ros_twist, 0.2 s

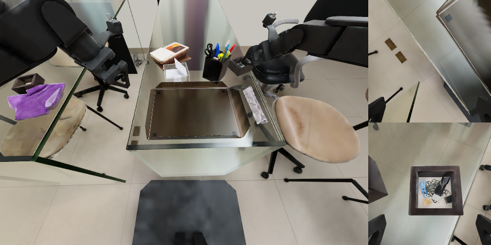R 711 -263 87, 56 30 -77, 46 -89 -1, 97. L 527 233 143, 20 -14 -97, -58 -82 0, 99. Base. Camera 222 24 396, 50 0 -86, 0 -100 0

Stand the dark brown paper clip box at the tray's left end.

right_twist: {linear: {x: 0.031, y: -0.001, z: -0.023}, angular: {x: 0.01, y: -0.01, z: 0.03}}
right_gripper: {position: 0.098}
left_twist: {linear: {x: 0.000, y: 0.000, z: 0.000}, angular: {x: 0.00, y: 0.00, z: 0.00}}
left_gripper: {position: 0.099}
cmd_vel: {linear: {x: 0.000, y: 0.000}, angular: {z: 0.00}}
